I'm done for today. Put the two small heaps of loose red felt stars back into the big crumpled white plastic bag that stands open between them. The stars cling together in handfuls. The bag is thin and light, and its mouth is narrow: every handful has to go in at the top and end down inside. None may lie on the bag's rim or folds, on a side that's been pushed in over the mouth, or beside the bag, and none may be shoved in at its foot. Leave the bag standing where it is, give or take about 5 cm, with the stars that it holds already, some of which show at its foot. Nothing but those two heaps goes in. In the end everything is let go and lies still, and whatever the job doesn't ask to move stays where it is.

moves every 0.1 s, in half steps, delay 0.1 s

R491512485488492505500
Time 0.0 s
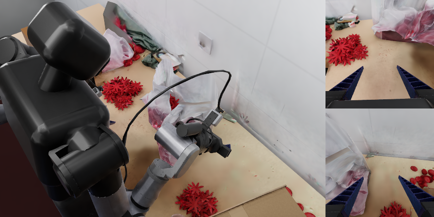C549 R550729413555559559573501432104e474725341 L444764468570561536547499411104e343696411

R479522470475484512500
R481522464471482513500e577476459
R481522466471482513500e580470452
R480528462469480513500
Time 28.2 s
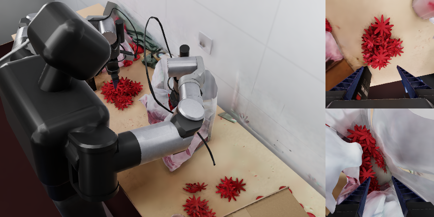C549 R525748466503596529593487534064e516673385 L442763517500600499533499406104e384678498

R495398484 L500546502
R497394484 L498530498
R497394484 L498510498
R497436492
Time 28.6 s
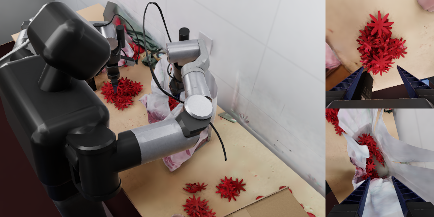C549 R524728462502596529593487535064e520665381 L442769517500600499528499404104e385681497

R498480500
hold
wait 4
L500506498
L500510498
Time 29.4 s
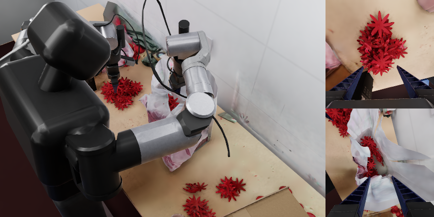C549 R524722462503596529593487535064e521662381 L442769517500600499528499404104e386681497

L500512500
L498508500
L498510498
L500512498
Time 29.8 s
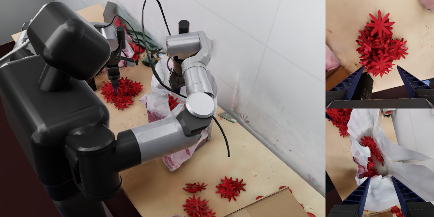C549 R524722462502596529593487535064e521662381 L442771517500600499528499404104e386682496

L498512498
L498508500
L498510500
L500512500
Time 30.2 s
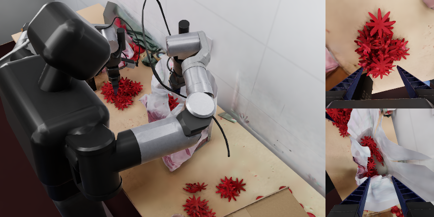C549 R524722462502596529593487535064e521662381 L442773517500600499528499404104e386683496

L500512498
L498508498
L498508500
L498512500
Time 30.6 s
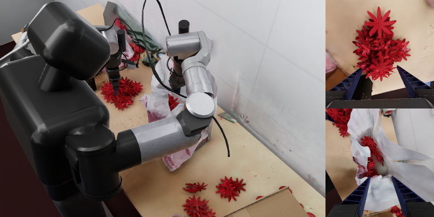C549 R524722462502596529593487535064e521662381 L442774517500600499528499404104e387684496

L500514498
L500510498
L498508500
L498510500
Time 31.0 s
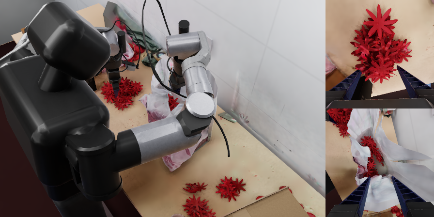C549 R524722462502596529593487535064e521662381 L442776517500600499528499404104e387685495

L498512498
L498510498
L498510500
L500512500
